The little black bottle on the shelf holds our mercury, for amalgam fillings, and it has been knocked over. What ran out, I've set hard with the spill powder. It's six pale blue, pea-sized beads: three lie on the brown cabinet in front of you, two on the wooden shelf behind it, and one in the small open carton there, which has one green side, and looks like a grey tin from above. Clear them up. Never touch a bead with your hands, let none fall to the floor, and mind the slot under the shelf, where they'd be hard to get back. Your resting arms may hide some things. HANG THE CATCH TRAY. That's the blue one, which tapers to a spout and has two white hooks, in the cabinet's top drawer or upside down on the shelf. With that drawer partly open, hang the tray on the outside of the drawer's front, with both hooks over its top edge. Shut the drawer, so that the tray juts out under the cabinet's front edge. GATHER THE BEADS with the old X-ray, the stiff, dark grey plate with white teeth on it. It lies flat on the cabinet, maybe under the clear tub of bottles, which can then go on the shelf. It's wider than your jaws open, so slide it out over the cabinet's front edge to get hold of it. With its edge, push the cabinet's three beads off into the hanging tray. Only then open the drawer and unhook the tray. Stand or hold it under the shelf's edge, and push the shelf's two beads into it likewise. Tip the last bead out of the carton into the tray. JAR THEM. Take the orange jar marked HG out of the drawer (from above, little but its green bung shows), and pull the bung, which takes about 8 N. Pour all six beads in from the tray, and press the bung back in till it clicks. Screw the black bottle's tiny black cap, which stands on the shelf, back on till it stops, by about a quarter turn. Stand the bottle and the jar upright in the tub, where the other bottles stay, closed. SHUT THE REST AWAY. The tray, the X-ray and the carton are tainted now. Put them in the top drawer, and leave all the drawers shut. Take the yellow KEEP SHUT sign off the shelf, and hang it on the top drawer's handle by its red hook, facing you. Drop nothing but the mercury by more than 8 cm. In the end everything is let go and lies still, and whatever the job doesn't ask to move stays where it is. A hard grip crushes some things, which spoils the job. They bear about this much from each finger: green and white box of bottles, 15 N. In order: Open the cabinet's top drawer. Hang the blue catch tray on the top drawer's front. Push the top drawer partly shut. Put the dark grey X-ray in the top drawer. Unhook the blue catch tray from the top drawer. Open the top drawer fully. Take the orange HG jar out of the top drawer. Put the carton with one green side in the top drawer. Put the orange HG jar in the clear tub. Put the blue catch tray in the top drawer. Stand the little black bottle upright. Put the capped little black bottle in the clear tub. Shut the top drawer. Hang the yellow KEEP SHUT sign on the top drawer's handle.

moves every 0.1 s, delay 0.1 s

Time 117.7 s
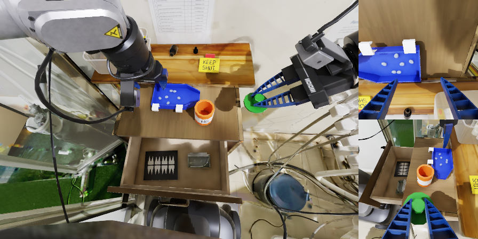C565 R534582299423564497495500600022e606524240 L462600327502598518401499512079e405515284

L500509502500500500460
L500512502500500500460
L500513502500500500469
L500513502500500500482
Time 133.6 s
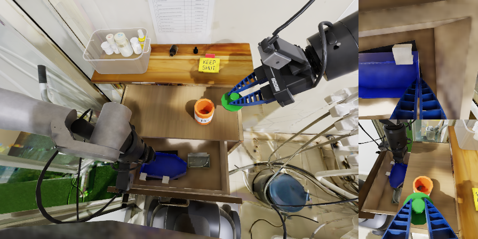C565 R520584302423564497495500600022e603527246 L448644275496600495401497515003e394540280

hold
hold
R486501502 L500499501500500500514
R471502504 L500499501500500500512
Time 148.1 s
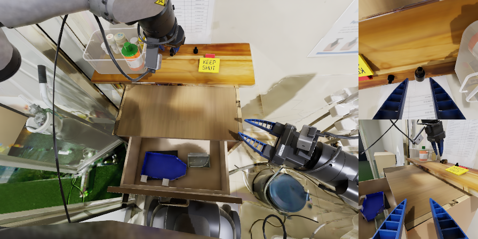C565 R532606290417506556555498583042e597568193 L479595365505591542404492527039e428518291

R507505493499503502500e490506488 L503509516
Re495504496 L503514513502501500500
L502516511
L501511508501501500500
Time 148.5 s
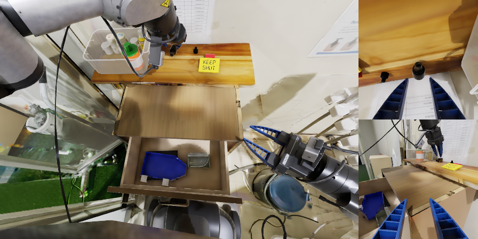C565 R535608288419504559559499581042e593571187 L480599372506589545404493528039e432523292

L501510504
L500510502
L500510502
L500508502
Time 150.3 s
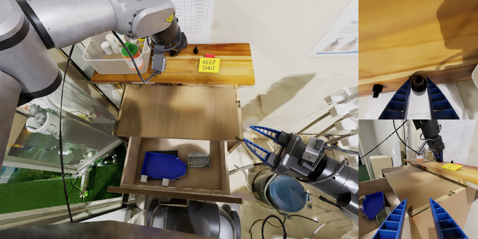C565 R535608287419504559559500581042e593571187 L480607374506589546404492528027e435529293

L500500500500500500492
L500500500500500500492
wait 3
L503482493498498498490
L507464486496496496490
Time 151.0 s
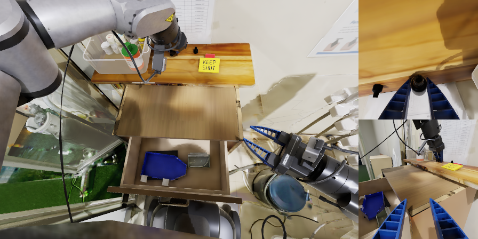C565 R535608287419504559559500581042e593571187 L480606374506589545404493527027e434528293

L511468482493492493490
L512486478490489491490
L510496476488488491490
L510495477488488491490
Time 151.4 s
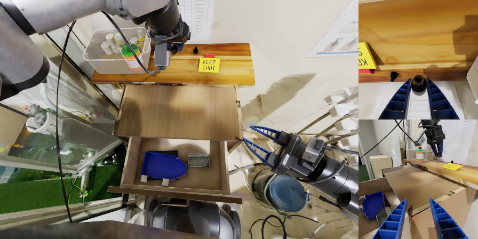C565 R535608287419504559559500581042e593571187 L484598366509593536402503517027e433523292

L510495478488488491490
L510495477488488491490
L510495477488488490490
L510496476488489490490
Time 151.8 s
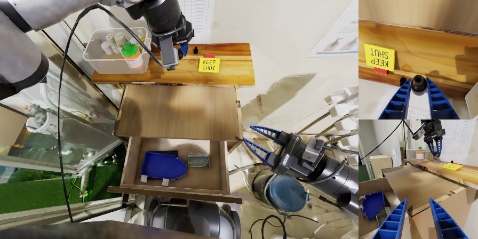C565 R535608287419504559559500581042e593571187 L488596355518596519402519495027e432522292

L509497476488489491490
L510497476488488491490
L510497475488488491490
L510498475488489491490
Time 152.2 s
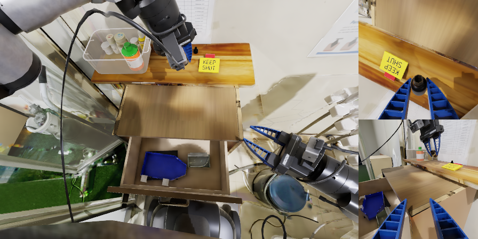C565 R535608287419504559559500581042e593571187 L492594345528596506408529474027e428523292

L511500476488489491490
L513501476488488491490
L514503476488488491490
L515504476488489490490
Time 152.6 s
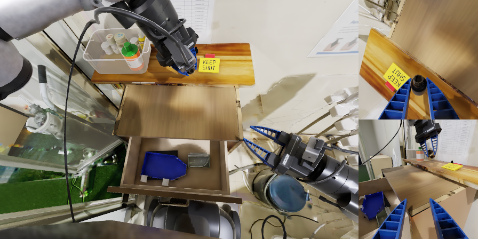C565 R535608287419504559559500581042e593571187 L497594335540591496418534453027e422524292

L516506476487489490490
L517507476487488491490
L517507476488488491490
L516506476488489491490e484519496
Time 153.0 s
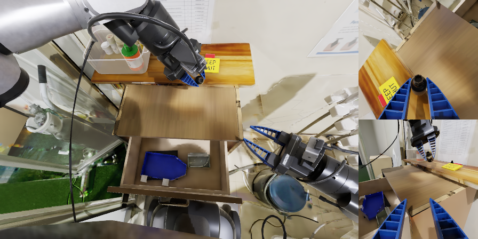C565 R535608287419504559559500581042e593571187 L504596326554584488433533433027e417529291

L516507476488489491490e485521496
L518507476488488490490
L517507476487488490490
L516507476487489491490
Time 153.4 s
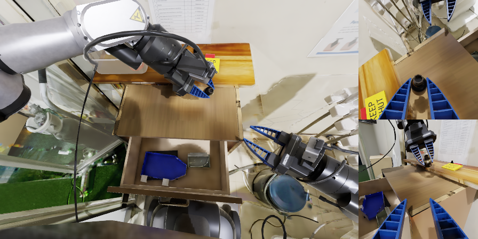C565 R535608287419504559559500581042e593571187 L510599317565575485448529420027e412535289

L516507476487489491490
L516507475488489491490
L515508475487488491490
L515508475487488491490
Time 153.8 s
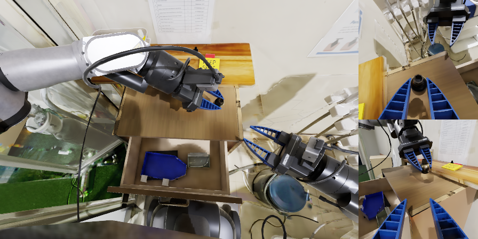C565 R535608287419504559559500581042e593571187 L518601307578560485469517407027e407541287

L515509475487489491490
L514509476488490492490
L509506484492494495490
L504511490497498498490
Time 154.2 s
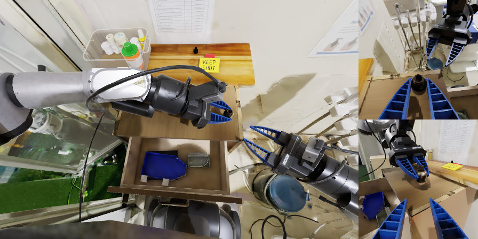C565 R535608287419504559559500581042e593571187 L524603299587548489485504401027e404547285

L503514496498498499490
L502516495
L501513497498498499490e500516495
L501511498e499515495
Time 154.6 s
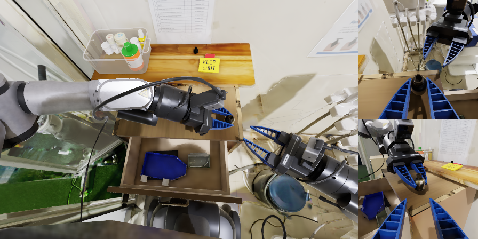C565 R535608287419504559559500581042e593571187 L525608296588547490488501401027e404551284

L501508498
L501507500
L500507500
L500508500
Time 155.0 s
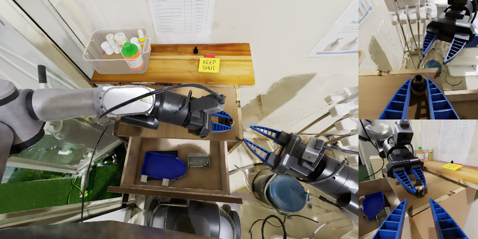C565 R535608287419504559559500581042e593571187 L526611296588546490489500401027e404555282

L500506500
L500503500
hold
hold
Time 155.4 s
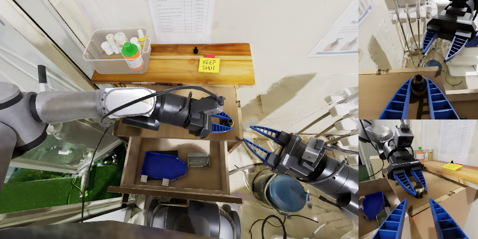C565 R535608287419504559559500581042e593571187 L526613296588546490489501401027e405557282

hold
L499501500500500500514
L498500500500500500511
L487490503501501501507
L478479506503502501500
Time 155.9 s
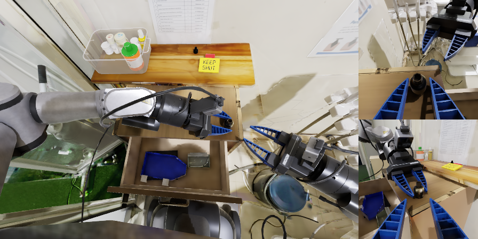C565 R535608287419504559559500581042e593571187 L524613296588546490488500401037e404556282

L476474508504503501500
L484481511508507504500
L491487517513511506500
L494489521515513507500
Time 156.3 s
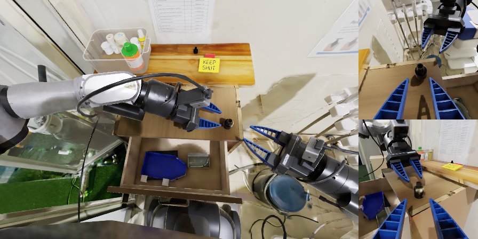C565 R535608287419504559559500581042e593571187 L516606299585551487480508402037e399550281

L494490520514512507500
L495490519514512507500
L495491519514513507500
R489505509 L495491519513512507500
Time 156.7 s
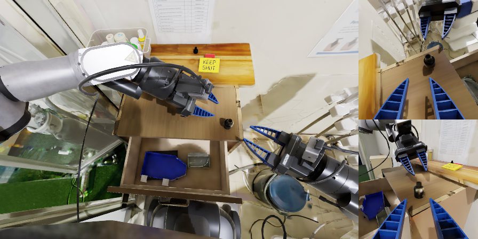C565 R535608287419504559559500581042e593571187 L513604307576563483461523411037e404544285

R477509517 L495491518513510507500
R477506516 L498493512509507504500
R481503513 L497493512510509505500e510496505
R482504514 L494493516512512507500
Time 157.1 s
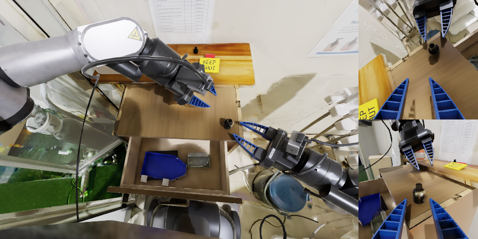C565 R528610293420504559559500581042e591575191 L511602313567572484446533422037e409540288

R481503514e491513511 L496489520514512506500
R483502513e490512510 L495491520514512507500
R490500508 L494491518514513508500
R496499503 L494491518514513508500
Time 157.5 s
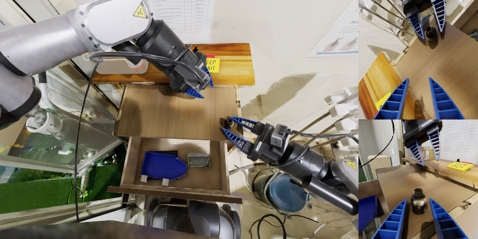C565 R522612298419504559559500581042e588579195 L508599320557581487430540441037e414537290

L495492520514512507500
L495493520514512507500
L495495522514512508500
L496496523514513508500
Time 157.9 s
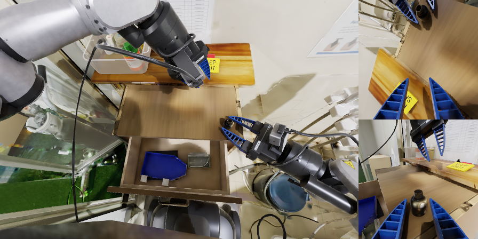C565 R522612298419504559559500581042e588580195 L505597328546589495417542463037e420532292

L497497525513513508500
L498498527513512508500
L498499528514512507500
L498500528514512507500
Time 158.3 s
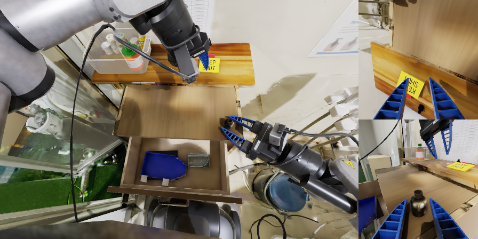C565 R521612298419504559559500581042e588580196 L504597339536593506408537488037e427529293

L498500529514512508500
L499499528514512508500
L499499528514512507500
L498499528513512508500
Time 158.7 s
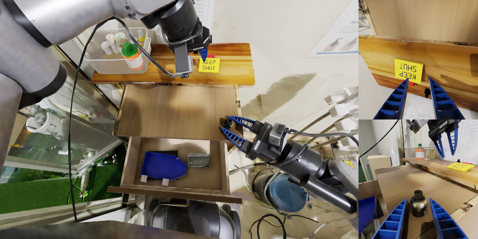C565 R521612298419504559559500581042e588580196 L503597351528594519404526511037e434528293

L498500528513512508500
L499499529514512507500
L498500528514512507500
L498499528513512508500
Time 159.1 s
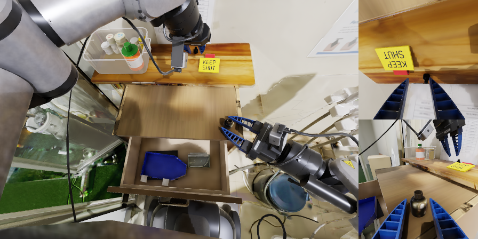C565 R521612298419504559559500581042e588580196 L502598362523592533406512533037e439529293

L500499516508507505500
L502506510504503502500
L503512509503504501500
L501514509503503502500
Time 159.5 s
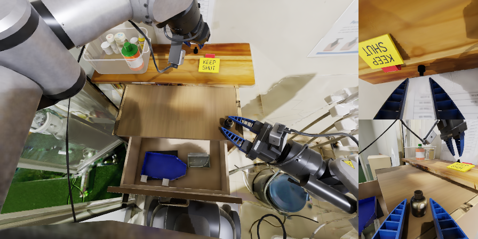C565 R521612298419504559559500581042e588580196 L502599369521589541410502543037e442530292

L500510506502502501500
L502508503
L501508502
L502508502
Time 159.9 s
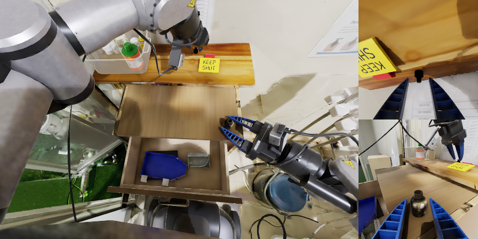C565 R521612298419504559559500581042e588580196 L502603372521588542411500545037e444533292

L502507502
L502507501
L502507501
L502505501
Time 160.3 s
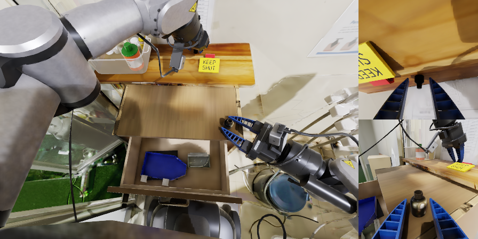C565 R521612298419504559559500581042e588580196 L502606372521588542411500545037e446535292

L502502500
hold
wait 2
R500500500500500500495 L501499500500500500495
R500500500500500500495 L501499500500500500495
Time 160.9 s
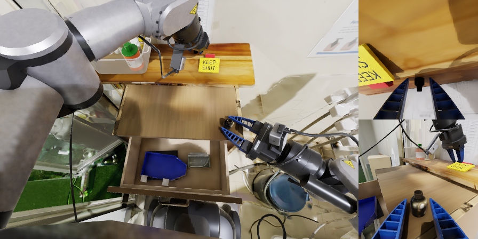C565 R521612298419504559559500581041e588580196 L502607373521588542411500545037e447536292

R500500500500500500492 L501499500500500500492
R500500500500500500492 L500499501500500500492
R500500500500500500492 L500499501500500500492
R500500500500500500492 L500499500500500500492
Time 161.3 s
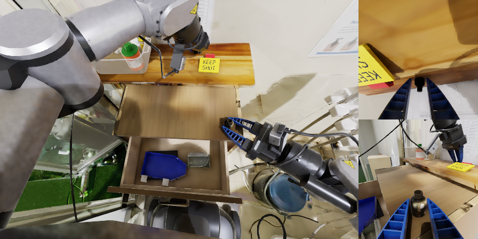C565 R521612298419504559559500581031e588580196 L503607373521588542411500545026e447536292

R500500500500500500492 L501499500500500500492
R500500500500500500494 L500500500500500500492
R500500500500500500495 L500500500500500500492
R500500500500500500495 L500500500500500500495
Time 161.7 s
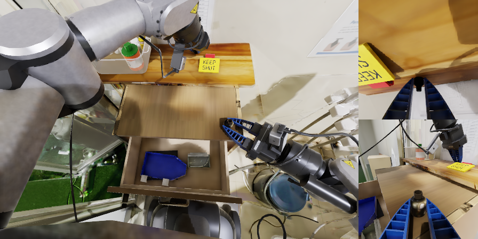C565 R521612298419504559559500581027e588580196 L503607373521588542411500545019e447536292

R500500500500500500506 L500500500500500500495
L500500500500500500506
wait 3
L502482489500500500490
L504464478
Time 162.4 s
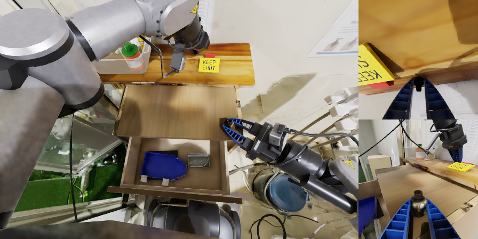C565 R521612298419504559559500581027e588580196 L503606372521589542410500544019e446535292

L507469472
L509488468501503501490
L509498464500503501490
L505498477
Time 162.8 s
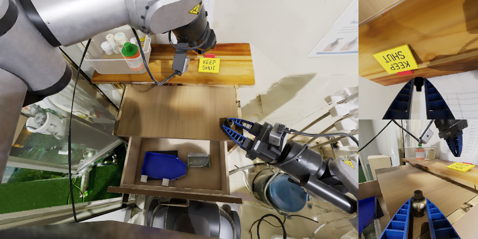C565 R521612298419504559559500581027e588580196 L506597360522588542411501545019e437527293

L505498478
L506498471500501501490
L510497465500503501490
L506497478e494501500
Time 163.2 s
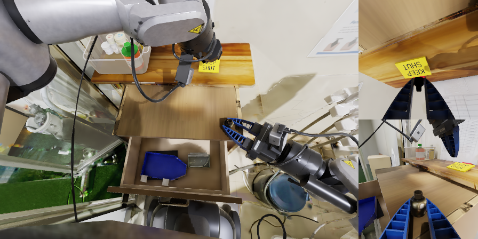C565 R521612298419504559559500581027e588580196 L509596348522588541411501546019e434524292

L506499478e496502500
L509500470500501499490
L512499463
L506499478
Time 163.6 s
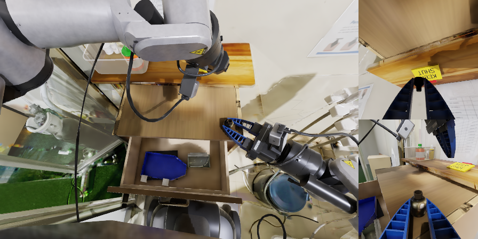C565 R521612298419504559559500581027e588580196 L512596338523588541412501548019e432523292

L507500478
L508501471500501501490
L512502463500503501490
L508501477
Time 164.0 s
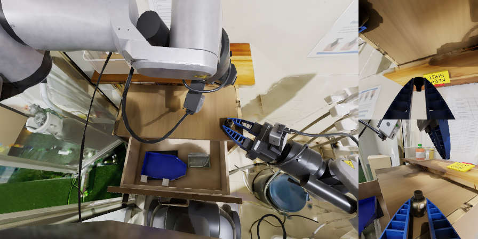C565 R521612298419504559559500581027e588580196 L515595326523588541412501548019e434522292

L508502477
L509502471500501500490
L512503463500503500490
L508502477
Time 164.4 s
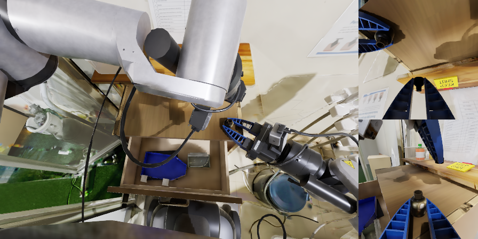C565 R521612298419504559559500581027e588580196 L519596314524588540413501550019e437521292

L508502478
L508502476500501500490e515488497
L510502474e516486496
L506501481
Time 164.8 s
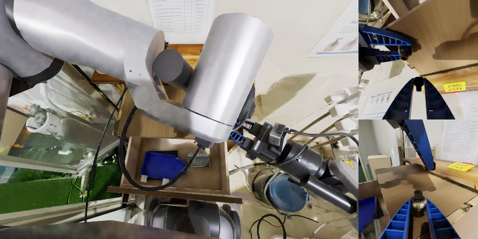C565 R521612298419504559559500581027e588580196 L522597304525588540414501551019e442519291

L505502484
L503502491
L502504495e506493497
L501507495e506493497
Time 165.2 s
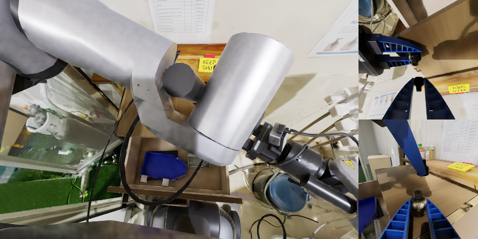C565 R521612298419504559559500581027e588580196 L524597299525588540414501551019e446517290

L500508495500501501490
L501507496
L501507496
L501508496
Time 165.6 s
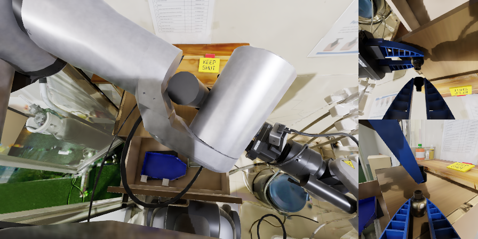C565 R521612298419504559559500581027e588580196 L524599297525588540414501552019e447516289

L500508496
L500505497
L499503498e502497499
hold
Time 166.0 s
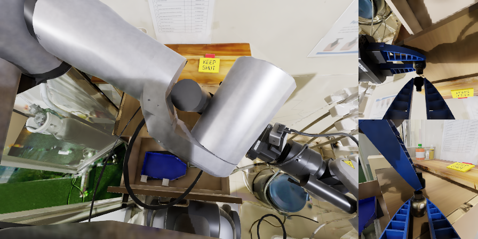C565 R521612298419504559559500581027e588580196 L525601296525588540414501552019e449517289

hold
hold
hold
L499504500
L499508500
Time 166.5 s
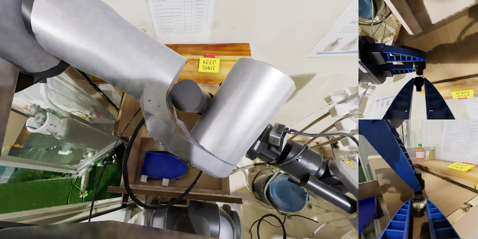C565 R521612298419504559559500581027e588580196 L524602296525588540414500552019e449516289

L499509500
L499508499
L500506499
L500506500
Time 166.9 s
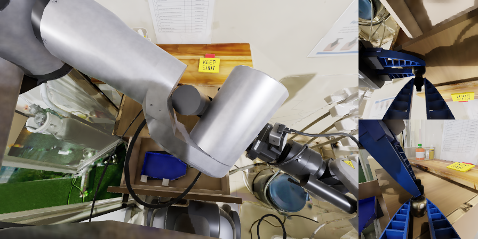C565 R521612298419504559559500581027e588580196 L524604296525588540414500552019e449517289

L500507500
L500507500
L500505500
L500504500
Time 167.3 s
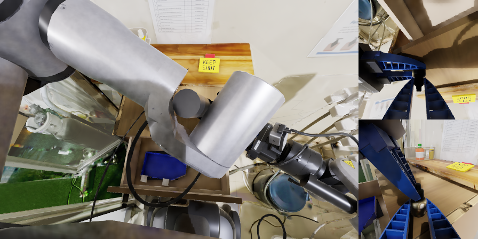C565 R522612298420504559559500581027e588580196 L524606296525588540415500552019e449518290

L500504499500508500490
L500504499500515500490
L499504499499517500490
L499503499499517500490
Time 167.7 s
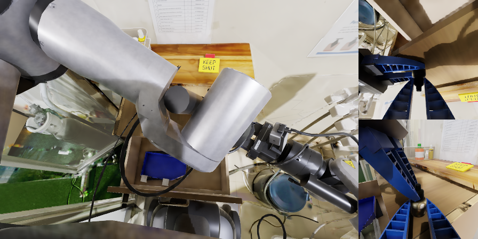C565 R522612298420504559560499580027e588579196 L525606297530588537423500564019e446518290

L499503499499517500490
L499503499499517500490
L499502499499517500490
L499502499499517500490
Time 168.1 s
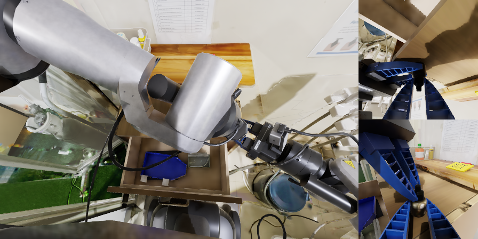C565 R522612298420504559559500580027e588579196 L525606296539588528442499582019e438518291

L499502500499516500490
L499502500499516500490
L499502500499517500490
L499502500499516500490
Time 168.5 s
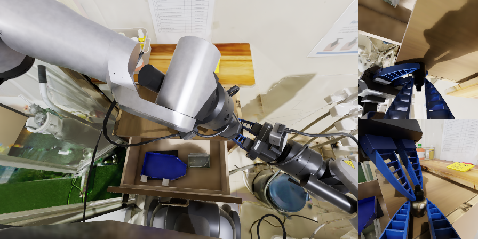C565 R522612298419504559559500581027e588579196 L524606296544588517466499594018e433517291

L499502500499516500490
L500502500499516500490
L500502501499516499490
L500502501499516499490
